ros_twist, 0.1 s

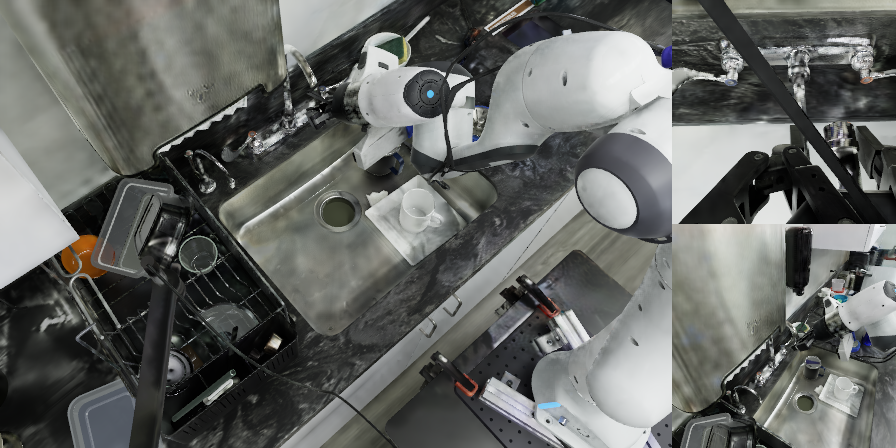R 693 35 355, 69 1 -72, 0 100 2, 40. Camera 146 469 1209, 34 -30 -89, -65 -76 1

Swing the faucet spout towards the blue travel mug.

twist: {linear: {x: 0.015, y: -0.064, z: -0.003}, angular: {x: 0.01, y: 0.05, z: 0.13}}
gripper: {position: 0.039}
